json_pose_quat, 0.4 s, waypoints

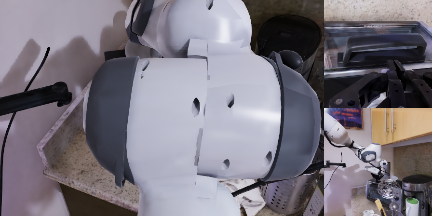R 493 211 249, 10 28 -95, -58 80 17, 0. Camera -200 -76 915, 64 29 -71, 40 -91 -1
{"arm": {"position": [0.493, 0.211, 0.249], "rotation": [0.092, -0.295, 0.943, 0.121], "gripper": 0.000}}

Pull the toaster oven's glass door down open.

{"arm": {"position": [0.494, 0.212, 0.240], "rotation": [0.091, -0.297, 0.944, 0.116]}}
